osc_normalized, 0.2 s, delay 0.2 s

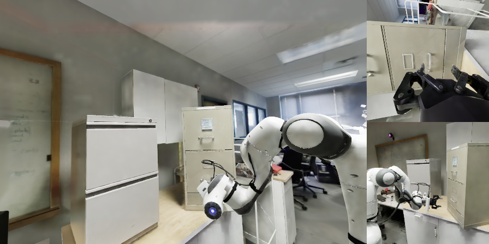R 626 -188 218, 62 -77 -16, -9 13 -99, 88. Camera 50 514 591, 77 -64 7, -64 -77 -4

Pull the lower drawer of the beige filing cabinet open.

[0.039, -0.041, 0.001, -0.050, -0.030, 0.029, -1.00]
